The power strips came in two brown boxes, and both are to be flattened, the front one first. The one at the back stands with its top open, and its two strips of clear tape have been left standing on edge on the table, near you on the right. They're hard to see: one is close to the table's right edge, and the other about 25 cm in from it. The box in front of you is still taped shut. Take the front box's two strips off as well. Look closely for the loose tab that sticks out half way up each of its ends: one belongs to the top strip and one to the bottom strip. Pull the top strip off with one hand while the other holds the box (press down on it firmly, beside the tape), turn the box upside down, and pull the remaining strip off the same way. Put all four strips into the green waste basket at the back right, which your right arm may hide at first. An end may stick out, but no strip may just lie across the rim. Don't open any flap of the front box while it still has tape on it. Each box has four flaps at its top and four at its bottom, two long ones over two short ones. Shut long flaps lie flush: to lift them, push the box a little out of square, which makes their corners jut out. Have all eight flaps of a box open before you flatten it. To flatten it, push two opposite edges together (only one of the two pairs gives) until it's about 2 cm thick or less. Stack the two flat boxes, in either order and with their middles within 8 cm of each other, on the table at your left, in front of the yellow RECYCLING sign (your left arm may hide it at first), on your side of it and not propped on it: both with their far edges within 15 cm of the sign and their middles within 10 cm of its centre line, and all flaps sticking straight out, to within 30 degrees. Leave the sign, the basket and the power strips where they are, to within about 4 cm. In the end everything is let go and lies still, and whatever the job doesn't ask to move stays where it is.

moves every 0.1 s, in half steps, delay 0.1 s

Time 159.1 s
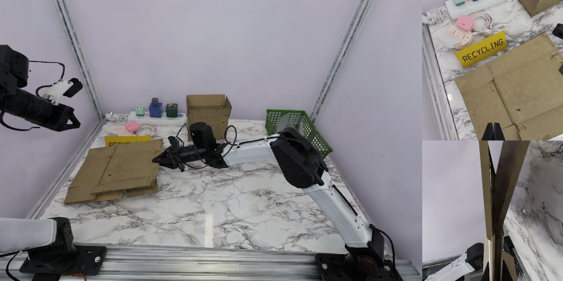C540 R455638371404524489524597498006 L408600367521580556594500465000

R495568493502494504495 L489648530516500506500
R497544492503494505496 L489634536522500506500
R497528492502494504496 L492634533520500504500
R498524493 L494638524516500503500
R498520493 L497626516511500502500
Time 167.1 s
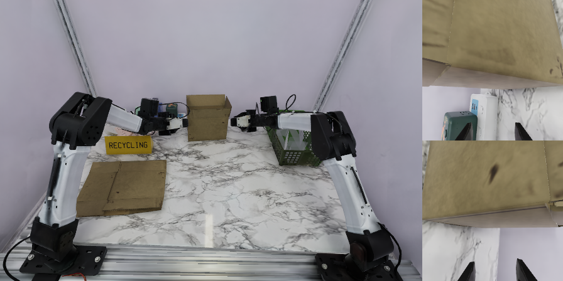C540 R536642455429546554490418557037 L469642445557544569510580441037

L498504496
L498504496
L498504496
L498504496
L498504496
L498504496
L498504496
R488498513 L508506512
R475498526500500503500 L517508529
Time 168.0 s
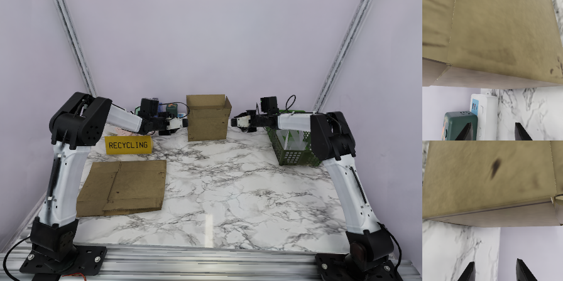C540 R536642456429545554490418556037 L469642445557544569510580441037

R477500525 L517508529
R474516509493502499500 L530510529
R468528488486502498500 L536524516493500502500
R462528485486502498500 L542528513492500503500
R462522485489502498500 L539526510493498502500
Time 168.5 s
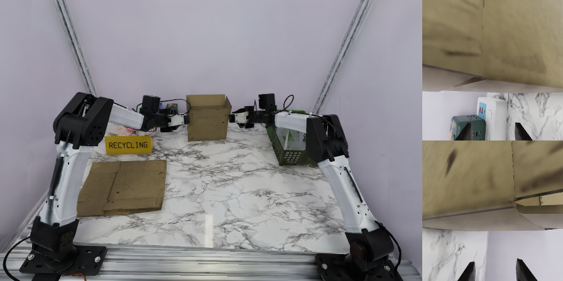C540 R532639461428542555491416553037 L471640450557543570510581442037

R468522488490504496500 L537524506493498502500
R477522490490506496500 L532524507494496500500
R483522493490506496500 L530522511494496500500
R481522494490506496500 L529522512494496500500
R480522493491506498500 L532522512494496500500
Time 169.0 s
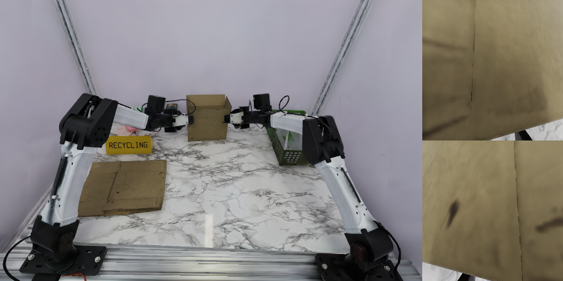C540 R527639460427542554491416553037 L475640450558544569510580441037

R483522493491506498500 L527520508494496500500
R487522491491506495500 L522522506494496500500
R491520492493506496500 L517522505494496500500
R491520492493506496500 L517522505494496500500
R491520492493504496500 L517520505
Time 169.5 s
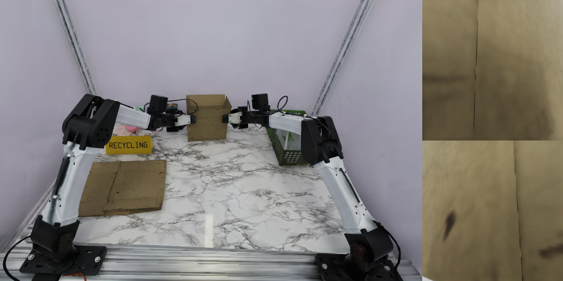C540 R526640460427542554491416554037 L477640450557544569510580441037

R491520492493504496500 L517520505
R491520492491504498500 L516520503
R490518491493502499500 L515516498
R490516491493500499500 L514508496
R490512491 L514502493
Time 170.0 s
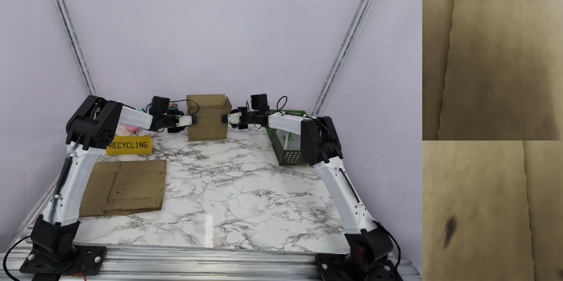C540 R526641460430544556492417556037 L477643452554546570511579440037

R490510491 L512498495
R490506491 L512498495
R490500491 L511498496
R488498492 L510498495
R488498492 L510496495
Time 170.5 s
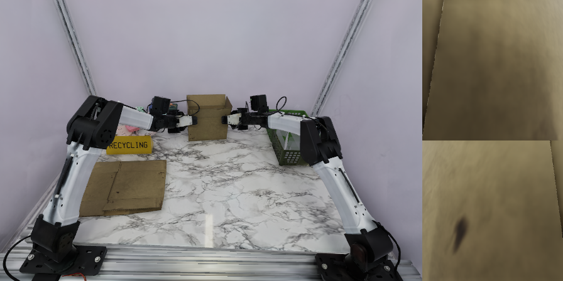C540 R527642460431546556492418557037 L477643452554546570511579439037

R490498494 L510498495
R490498494 L510496495
R490498494 L510498495
R491498492 L510498495
R491498492 L508498497
R493498493 L508498497
R493498493 L508498497
R493498493 L508498497
R493498493 L508498497
R493498493 L508498497
R493498493 L508498497
R493498493 L508498497
R493498493 L508498497
R494498495 L507498498
R494498495 L505498497
R494498495 L505498497
R494498495 L505498497
R494498495 L505498497
R494498495 L505498497
R496498496 L505498497
R496498496 L505498497
R496500496 L505498497
R496498496 L505498497
R494484492 L507482493
R493468486 L505468488
R491454474 L504452477
R490440459 L502438464501506499500
R486432434501500501500 L499430438503506500500
R481420419506502502500 L495422418503506500500
R482418436511502502500 L494418431507504498500
R480416445519504503500 L495420434513504498500
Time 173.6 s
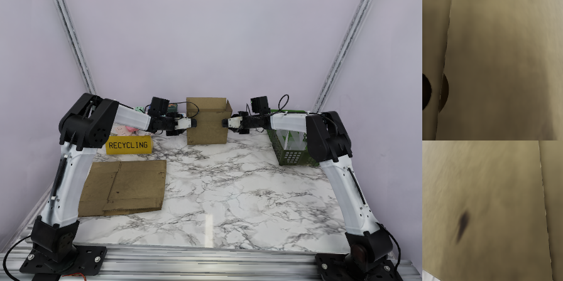C540 R526643445431553549490426566037 L476643442555552566508575434037

R481418452526506504500 L499424432517504496500
R482426444526508504500 L500432425517506496500
R484418443529510504500 L501424423521506494500
R483412447530512505500 L501422426522506493500
R484412451532512507500 L503422428524506494500
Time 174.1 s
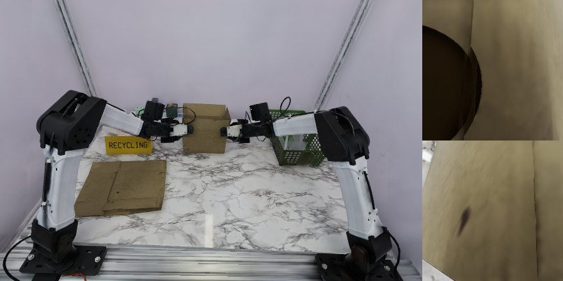C540 R524643429431555548490428569037 L474643427556555563506573431037

R483410453532512507500 L503420430525506493500
R483410453533512508500 L504420429525506493500
R483410459533512508500 L503422433526506491500
R483410456533512511500 L503420430528506493500
R482410454533512511500 L503422430528504493500
